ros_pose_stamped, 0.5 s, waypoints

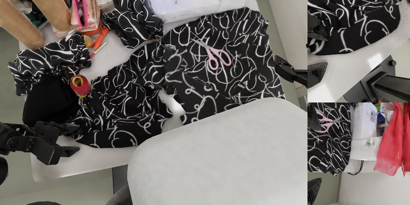R 376 -344 188, 78 21 -59, 26 -96 1, 92. L 179 298 15, -9 -47 -88, -89 44 -15, 45. Camera 145 56 824, 17 -1 -98, -8 -100 0
right_pose: {position: {x: 0.3762, y: -0.3436, z: 0.1877}, orientation: {x: -0.883, y: -0.120, z: -0.451, w: 0.057}}
right_gripper: {position: 0.0924}
left_pose: {position: {x: 0.1792, y: 0.2984, z: 0.0147}, orientation: {x: 0.495, y: -0.832, z: 0.187, w: 0.166}}
left_gripper: {position: 0.0447}

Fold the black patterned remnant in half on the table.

left_pose: {position: {x: 0.1791, y: 0.2986, z: 0.0142}, orientation: {x: 0.494, y: -0.833, z: 0.188, w: 0.167}}
left_gripper: {position: 0.0000}
